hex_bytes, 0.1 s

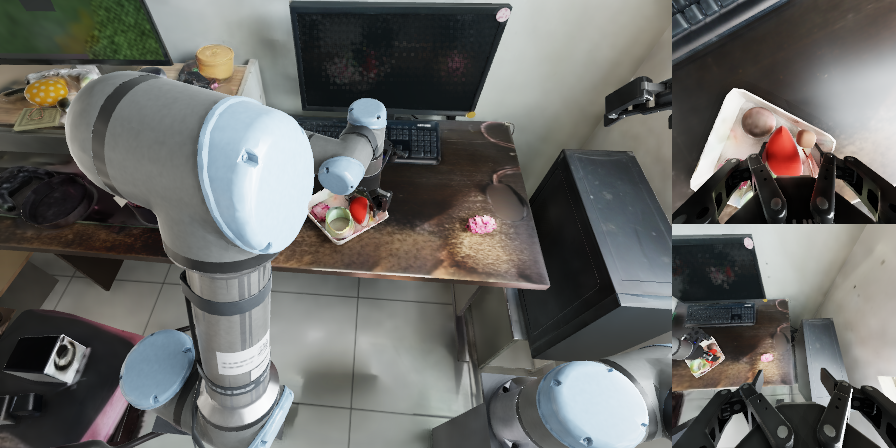R 441 375 430, 6 89 45, 99 -1 -12, 88. L 43 762 568, 0 100 0, 86 0 -51, 70. Camera 790, -3 83 56, 100 4 0

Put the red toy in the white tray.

7C97B38E38337DA7310008018017D6800800800087
